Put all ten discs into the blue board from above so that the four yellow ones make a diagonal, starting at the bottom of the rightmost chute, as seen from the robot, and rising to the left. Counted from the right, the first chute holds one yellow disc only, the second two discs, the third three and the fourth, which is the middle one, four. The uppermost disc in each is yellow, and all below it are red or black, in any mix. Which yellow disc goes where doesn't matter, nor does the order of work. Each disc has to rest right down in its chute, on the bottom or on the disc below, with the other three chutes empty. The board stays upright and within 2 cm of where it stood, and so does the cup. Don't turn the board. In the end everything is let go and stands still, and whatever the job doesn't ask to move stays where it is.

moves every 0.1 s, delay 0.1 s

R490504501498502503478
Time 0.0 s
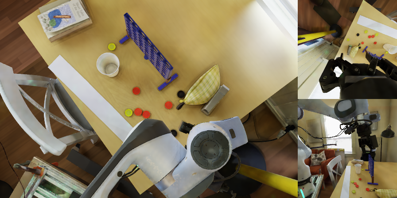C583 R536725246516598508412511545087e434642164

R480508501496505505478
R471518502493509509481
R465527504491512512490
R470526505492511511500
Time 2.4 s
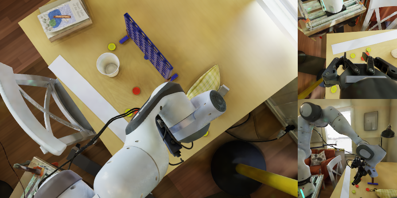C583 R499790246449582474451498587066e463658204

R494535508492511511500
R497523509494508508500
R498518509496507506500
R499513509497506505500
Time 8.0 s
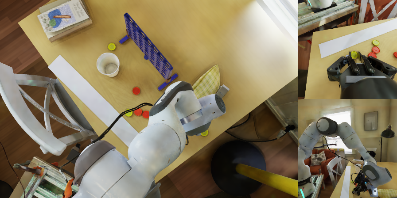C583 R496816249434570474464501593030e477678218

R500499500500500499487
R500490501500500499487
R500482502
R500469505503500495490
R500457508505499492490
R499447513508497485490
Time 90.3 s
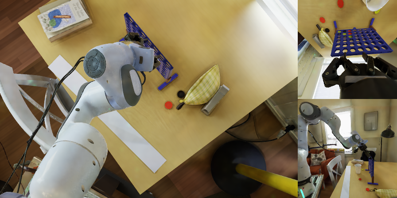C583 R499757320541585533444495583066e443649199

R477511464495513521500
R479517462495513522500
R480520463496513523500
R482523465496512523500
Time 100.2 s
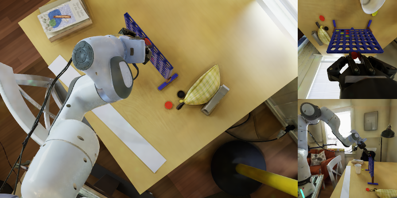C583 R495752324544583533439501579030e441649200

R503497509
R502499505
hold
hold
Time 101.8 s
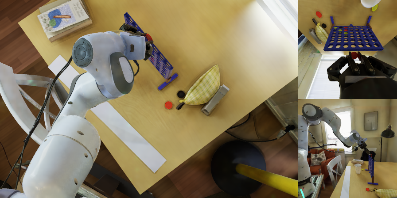C583 R496752327546581535439500580030e441650202

R499507498
R499508499
R500510499
R500511500
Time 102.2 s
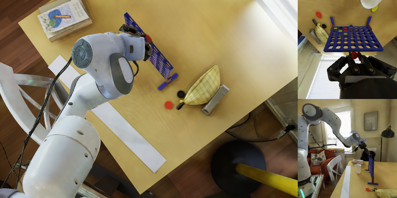C583 R496753327546581535440500580030e441650202

R500509500
R500508500
R500506500
R500505500
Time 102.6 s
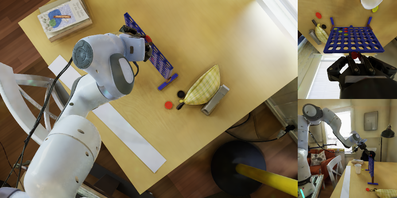C583 R496754327546581535440500580030e442650202

R500504500
R500504500
R500504500
R500503500
hold
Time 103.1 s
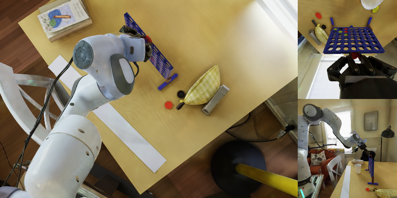C583 R496755327546582535439500580030e442650203

hold
hold
hold
R500499501499500500517
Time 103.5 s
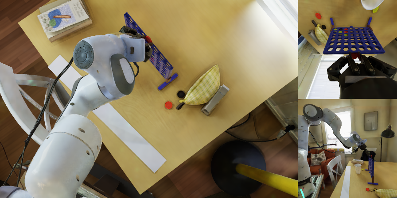C583 R496755327546582535439500580030e442650203

R500500501499500500517
R500500501499500500517
R500500500499500500509
R497497497497497499519
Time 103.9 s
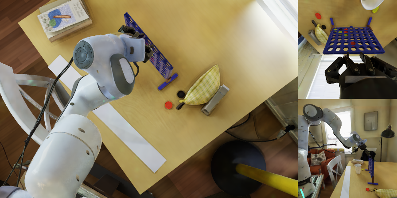C583 R496755327546582535439500580047e442650203

R494494493494494499519
R490493485488488498519
R486492476484484498512
R485495466481482497500
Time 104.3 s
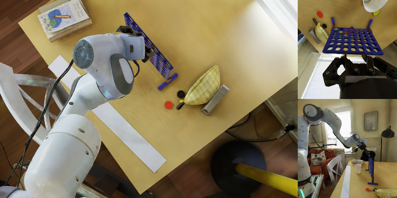C583 R495755326545583534434505575064e441650202

R486499458479480497500
R490506454479480497500
R494511452478480497500
R497515453478479498500
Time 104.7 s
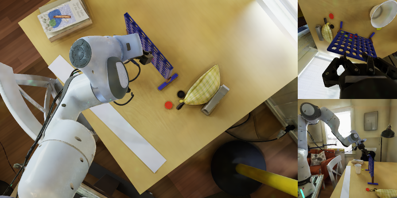C583 R492756319543586527422520559066e440648199

R498517455478479498500
R500518458479479498500
R501519459479479498500
R503520461479480498500
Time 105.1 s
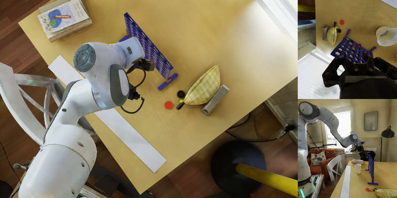C583 R492763309541589518413533536066e440648197

R504520462479480498500
R506521465479479498500
R507523467478479497500
R509525470478479497500
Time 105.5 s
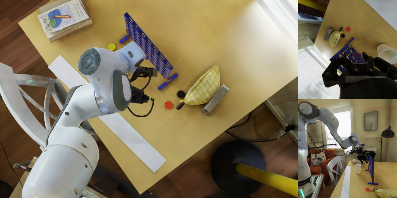C583 R494769299541591508409540511066e441648197

R511526472478479496500
R513527474479479496500
R515528475479478496500
R516528476479478496500
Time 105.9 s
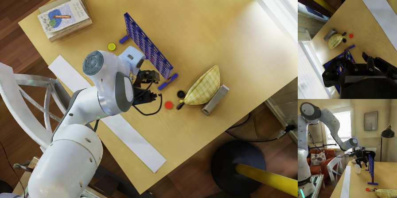C583 R497777292543590499411542485066e442649200

R517528476478479497500
R517528478478479496500
R518527480478479496500
R519527482479479496500
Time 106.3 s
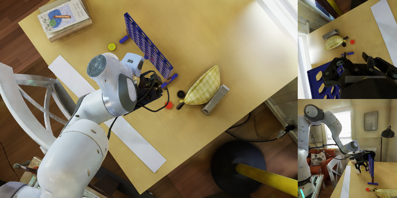C583 R500786285547588491418539458066e444652205

R521527484479479496500
R523527486479479496500
R524528487479479496500
R524528489479479496500
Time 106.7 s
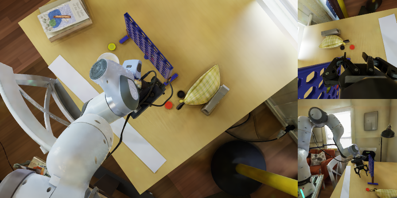C583 R505795280552584485431531435066e446656211

R524529490479479496500
R523530492479479495500
R522529494480480495500
R517521497484485496500
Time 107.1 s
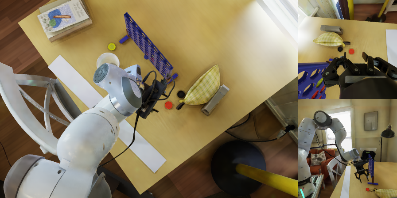C583 R510804276559579481447519417066e449661217

R515518500486487497500
R514514502488489497500
R513512502489489497500
R511509501491492497500
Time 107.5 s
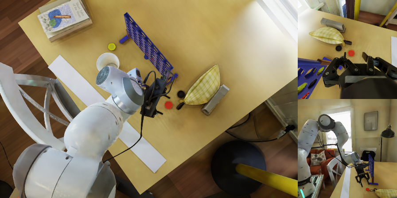C583 R514811275563575479460508409066e451666223

R509508501493494497500
R508506502494495497500
R508506502494495497500
R508506502495495497500
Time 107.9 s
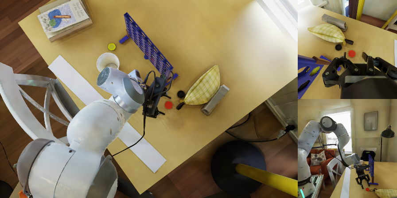C583 R515814275565573478464504407066e451669225

R508506502496497498500
R507507502497498498500
R506504502497498498500
R505502502498498499500
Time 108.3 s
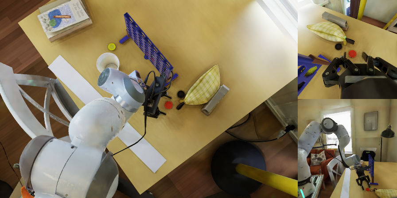C583 R516816275566572478466502406066e451671227

R505500502
R504498502
R504498502
R503498502
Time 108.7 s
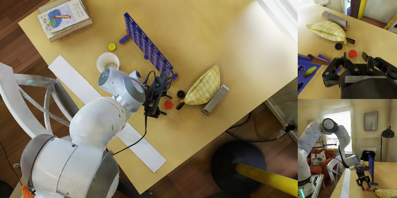C583 R516817275566572478467502406066e452671227

R503499501
R502499500
R502499500
hold
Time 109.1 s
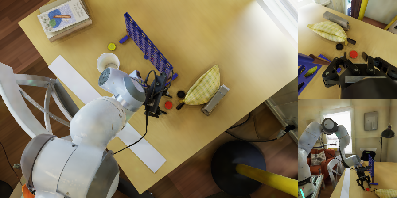C583 R517816275566572478468501405066e452672228

hold
hold
hold
hold
R499500499500501500460
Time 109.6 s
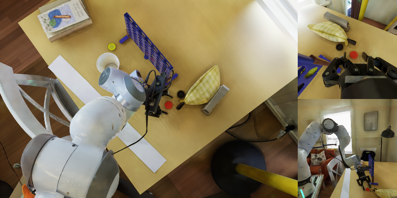C583 R517816275567571478468501405066e452672228

R499500499500501500460
R499500500500501500460
R499501500500501500464
R499501500500500500473
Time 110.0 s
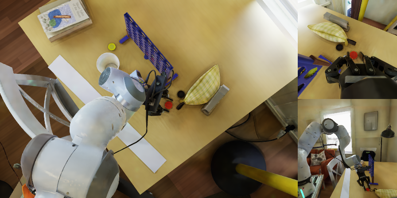C583 R517816275567571478468501405040e452672228

R498501499500500500482
R498501499500500500487
R498501499500500500487
R496496498500500500487
R495492498
R492483498503504501490
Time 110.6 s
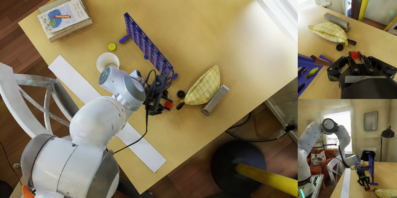C583 R517816275567571478468501405031e452672228

R489475499507508502490
R486466500512513503490
R484459500516517503490
R481456499519520503490
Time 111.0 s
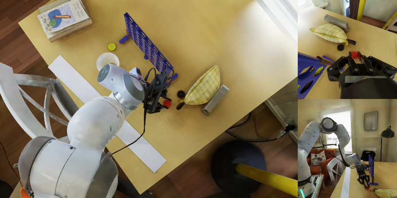C583 R515812277565573478462506408031e451669226

R480456498520521504490
R479458499520522504490
R479460500521522505490
R479462502521521505490
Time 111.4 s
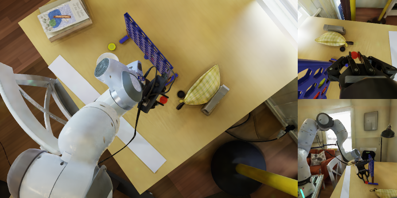C583 R511802280559578479445520419031e449662219

R479463503521521505490
R479464506522521505490
R479464508523521505490
R480465509523521505490
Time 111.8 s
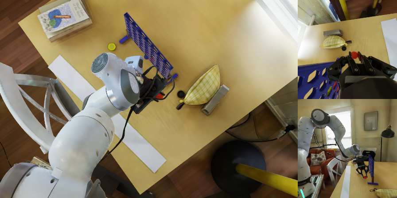C583 R506793283553583482429532437031e447657212

R480466510523521505490
R481466511523521506490
R481466512523521506490
R482466513523521505490
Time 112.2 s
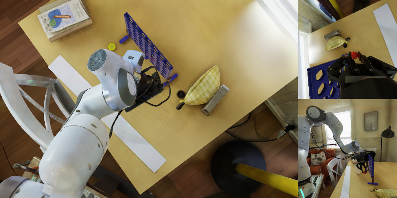C583 R501784287548587488418540459031e444653206

R482466514523521505490
R483467515523521505490
R483467515523521505490
R484468516523521505490
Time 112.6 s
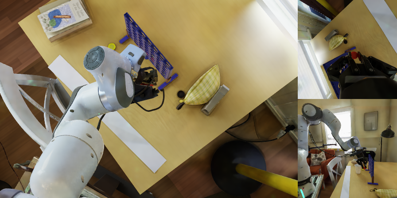C583 R498775293544590496411543485031e442650201

R484468517522520505490
R485468518522520505490
R485468519522521505490
R486468521523521505490
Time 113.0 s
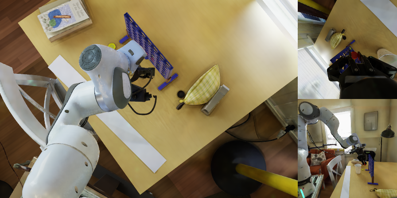C583 R494768299541591505409541511031e441648197

R487469523523521504490
R489469525522521504490
R491470526522521505490
R494471529522520504490
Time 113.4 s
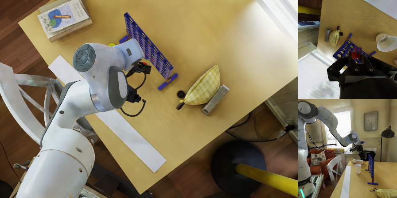C583 R491760306541590514413534537031e440647194

R496472531522520504490
R499474533522520504490
R502477533521519503490
R504483526517514502490
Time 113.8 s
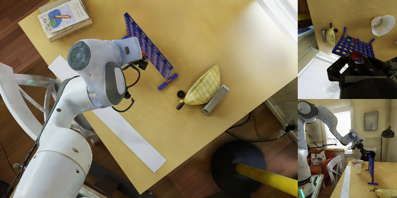C583 R490754314541588523422521559031e439647194

R507489525515513502490
R509494524514512502490
R511496525513511501490
R510497520510508500490
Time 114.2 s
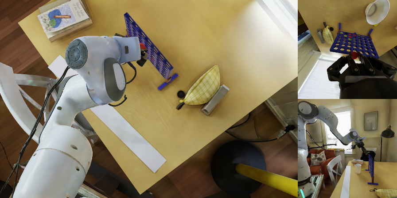C583 R491751319543586528431511571031e439647196

R509498518509506500490
R509498516509505500490
R509498515509505500490
R509499514508504500490
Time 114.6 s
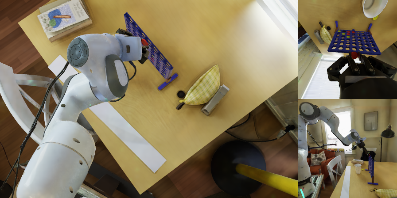C583 R493751323545584531436506577031e440648198

R509500514507503500490
R509500514506502500490
R508499512505502500490
R506498510505501500490
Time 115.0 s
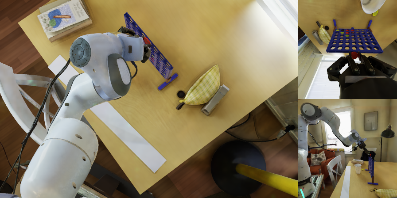C583 R494752324545583532439503579031e441649200

R504496508504500500490
R503496507504500499490
R503495506504500499490
R503495506504499499490
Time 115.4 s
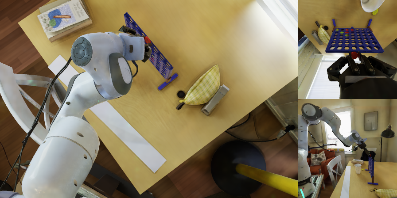C583 R495753325546583532440502580031e441649201

R503496505
R502498503
R501499502
hold
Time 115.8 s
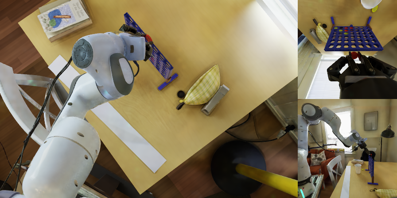C583 R496751327546582535439500579031e441650201

hold
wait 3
R500503500
R500506500
R500506500
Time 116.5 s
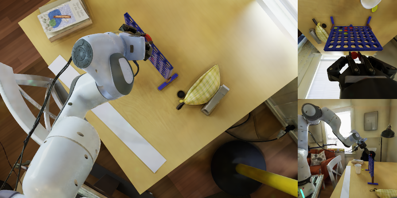C583 R496752327546581535439500579031e441650201

R500506499
R500505499
R500505499
R500506500
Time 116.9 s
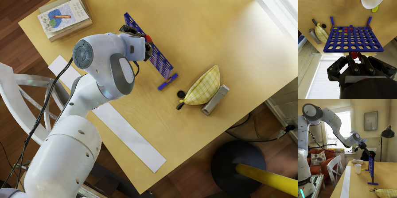C583 R496753327546581535439500579031e442650202

R500507500
R499505500
R499503499
hold
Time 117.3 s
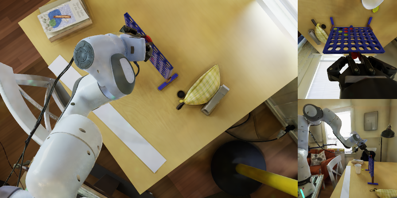C583 R496755327546581535439500579031e442650203

hold
hold
R500501499499501500517
R500501499499500500517
R500501499499500500517
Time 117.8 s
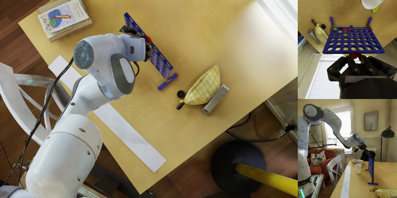C583 R496755327546581535439500579035e442651203

R500501499499500500509
R501489498498499499500
R502477497496497497500
R506458492493494494500
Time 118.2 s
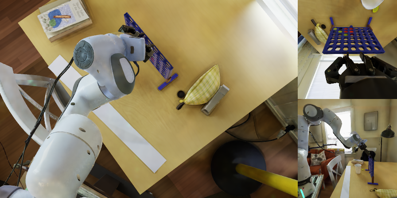C583 R496755327546581535438501579047e442650203

R509444485490491492500
R515433475488490491500
R519430466486489490500
R526437455486488490460
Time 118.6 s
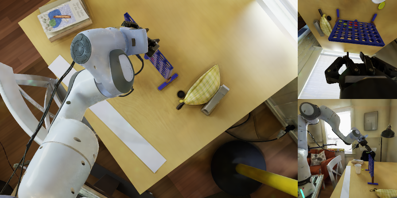C583 R501740326551579534433511573047e441648198

R533446448486488491460
R535469445487489493460
R533489445487490494465
R529504447488491495474
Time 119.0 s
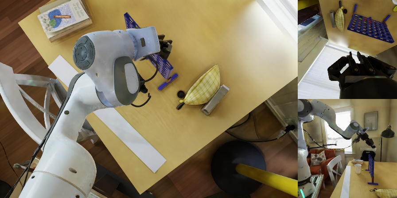C583 R512725316556577531428527564022e439645187

R523519454489491495483
R519527460490490494492
R517533465491489493500
R510525474494491495500
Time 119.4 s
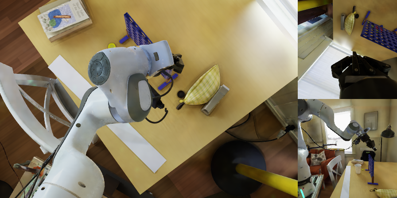C583 R521730304559577526426537556000e440644183

R508528478494492495500
R508532482494492495500
R509539483494491495500
R507533487496493497500
